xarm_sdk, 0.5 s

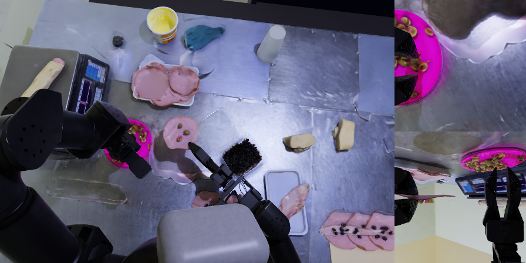R 356 69 108, 61 79 -1, 0 0 100, 4. L 312 273 48, 1 0 -100, -79 62 0, 23. Camera 154 20 991, 28 4 -96, 14 -99 0
right.set_servo_cartesian([356.2, 69.3, 108.3, 90.3, -0.1, 142.3])
right.set_gripper_position(34)
left.set_servo_cartesian([311.8, 273.0, 48.5, -179.9, 0.4, -128.2])
left.set_gripper_position(215)

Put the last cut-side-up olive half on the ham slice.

right.set_servo_cartesian([356.4, 69.0, 108.2, 90.3, -0.1, 142.2])
right.set_gripper_position(0)
left.set_servo_cartesian([311.2, 272.9, 19.5, -180.0, 0.3, -128.2])
left.set_gripper_position(221)
